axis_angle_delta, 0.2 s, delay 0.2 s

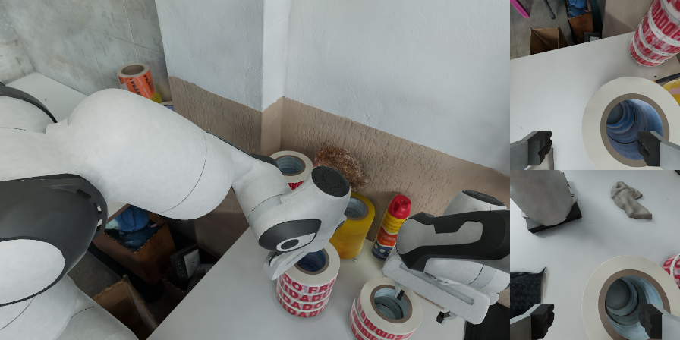R 304 -267 176, -28 11 -96, 37 93 0, 76. L 323 14 221, 10 14 -99, 82 -57 0, 77. Camera -126 -6 873, 73 19 -66, 26 -97 0

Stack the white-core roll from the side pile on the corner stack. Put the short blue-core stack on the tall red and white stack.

right position: 0.1 -0.3 -3.9; rotation: -0.41 0.18 -0.89 0.1; gripper: 7.8
left position: -0.1 0.0 -3.8; rotation: 0.07 -0.82 -0.56 0.1; gripper: 7.8
